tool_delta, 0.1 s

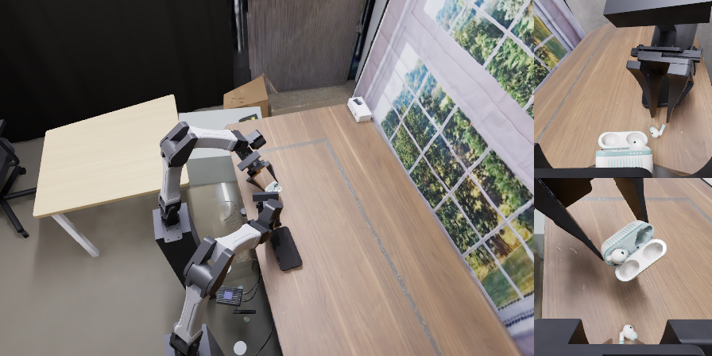R 23 1153 661, 12 57 81, 99 -15 -4, 24. L 16 1098 774, 60 38 -70, -79 41 -46, 57. Camera 1197, 0 80 59, 100 0 0

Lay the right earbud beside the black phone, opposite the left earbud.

R532512471510512481510 L500500500500500500459
